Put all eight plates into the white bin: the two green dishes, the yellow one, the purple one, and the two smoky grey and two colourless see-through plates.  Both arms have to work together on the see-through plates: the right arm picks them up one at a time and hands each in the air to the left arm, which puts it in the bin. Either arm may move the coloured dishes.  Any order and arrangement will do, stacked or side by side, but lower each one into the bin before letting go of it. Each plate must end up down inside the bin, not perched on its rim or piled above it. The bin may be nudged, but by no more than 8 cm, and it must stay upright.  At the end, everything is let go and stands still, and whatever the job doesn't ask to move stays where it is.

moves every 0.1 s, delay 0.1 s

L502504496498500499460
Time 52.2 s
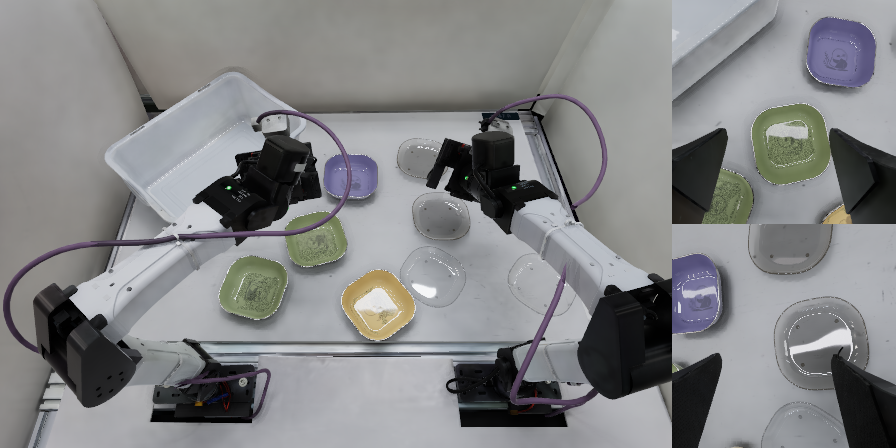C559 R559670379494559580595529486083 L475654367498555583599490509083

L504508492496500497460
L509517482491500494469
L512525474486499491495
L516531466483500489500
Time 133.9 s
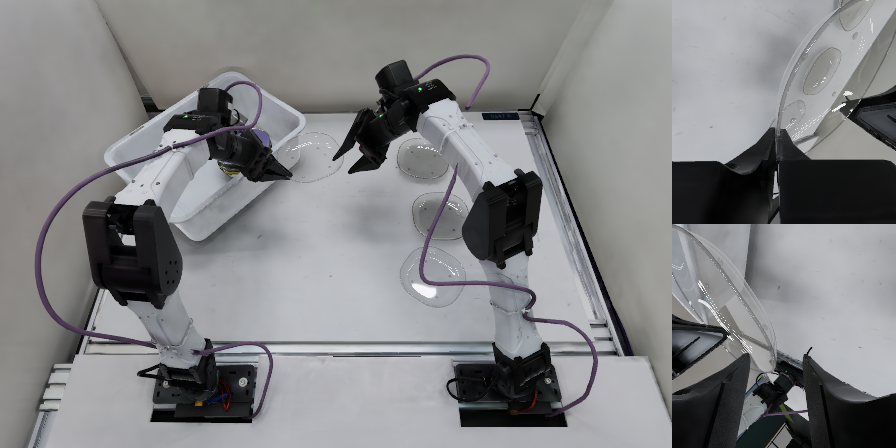C559 R502666388439577517571563470038 L472669383557575534561434543004

R550488504502503499500 L464492526505483498497
R547496503 L457491533506479498497
R543506502500501498500 L456491536507477498497
R541512504499501498500 L457490537507477499497
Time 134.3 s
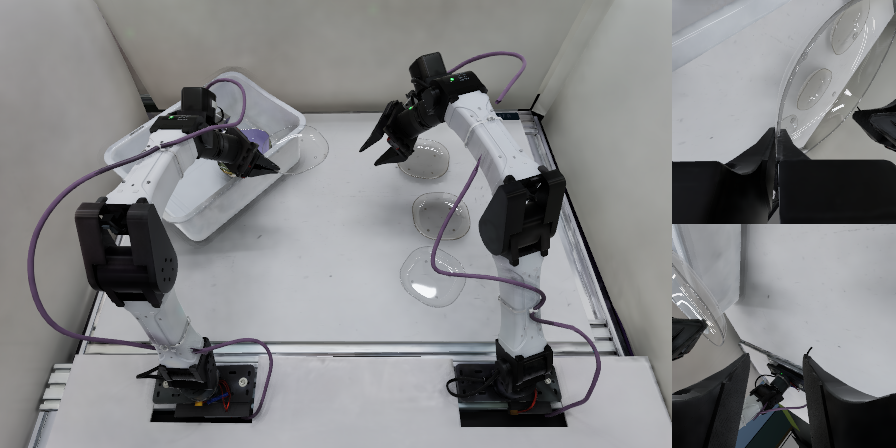C559 R517665393440577521570563467038 L463668389553574542555433549004

R541515505 L458492538507477499497
R541517506500501499500 L458494539506477499497
R541521507500501499500 L457500540505478500497
R540523509500502499500 L457507542504478500497
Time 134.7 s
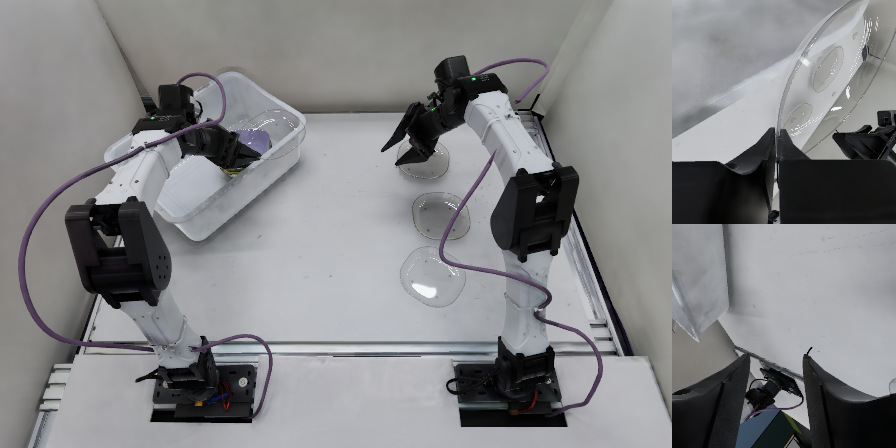C559 R530670396442579522570562464038 L452667397544572554545430556004

R538523511500502499500 L459517542503479501497
R537525512 L460521543503480502497
R537532511499501499500 L462524541503481503497
R538537510497501499500 L464526539504481504497
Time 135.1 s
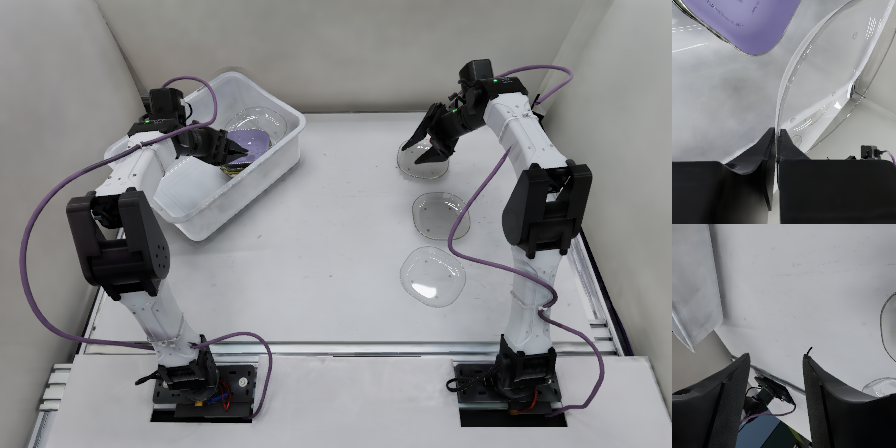C559 R542674401444578526569562463038 L442674404534573559536432564004

R538537510497502499500 L468524535504483504497
R538535510498502499500 L472521530504485504497
R538534510498502499500 L478514522503488503497
R538533510499502499500 L482509516503491502497
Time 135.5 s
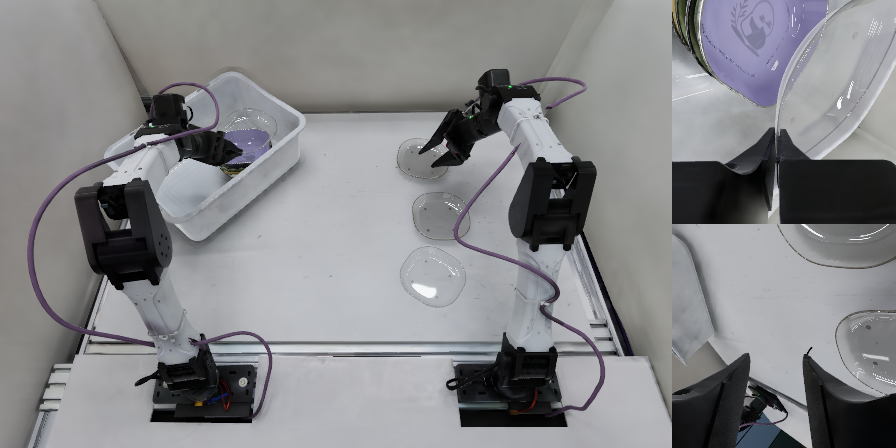C559 R553683405446579527569561460038 L437681411525574562531433567004

R537532510499502499500 L485505512503493501497
R534528510500502499500 L487504511503494501497
R526520508 L488504510502494500497
R521515508501501500500 L488505509502495500497
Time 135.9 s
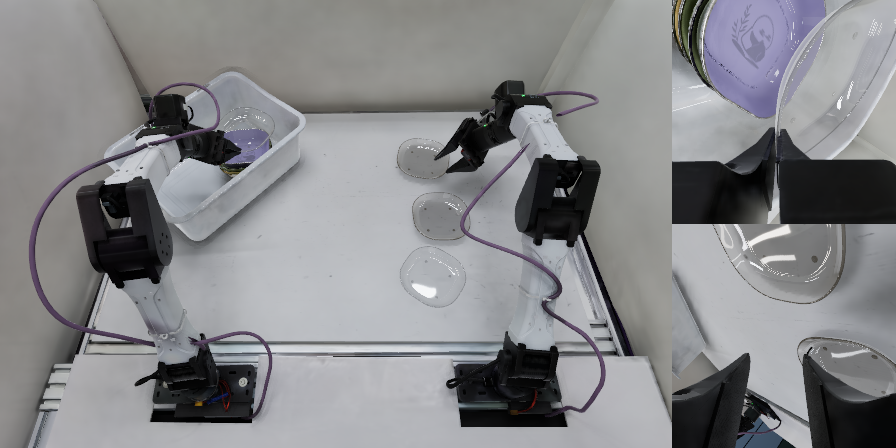C559 R565693408448581528568559456038 L436681413522574564530432567004

R517511507 L490505507501496500497
R516511506 L493505505500497500497
R515511504500501500500 L497503502
R513511501
